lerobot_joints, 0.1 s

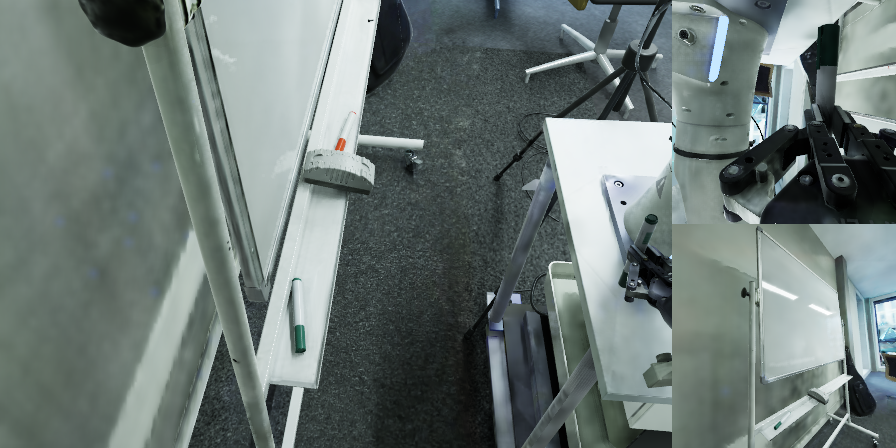R joints 135 25 -53 -146 -6 95 152, 123 146 186, 15 -93 -33, 98 19 -7, 16. Camera 513 692 846, 6 -65 -76, -100 -9 0
{"j1.pos": 135.1, "j2.pos": 25.2, "j3.pos": -52.9, "j4.pos": -145.9, "j5.pos": -6.0, "j6.pos": 95.5, "j7.pos": 152.3, "grip.pos": 18}

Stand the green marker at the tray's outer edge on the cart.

{"j1.pos": 134.8, "j2.pos": 32.5, "j3.pos": -49.8, "j4.pos": -141.1, "j5.pos": -2.9, "j6.pos": 92.7, "j7.pos": 153.1, "grip.pos": 0}
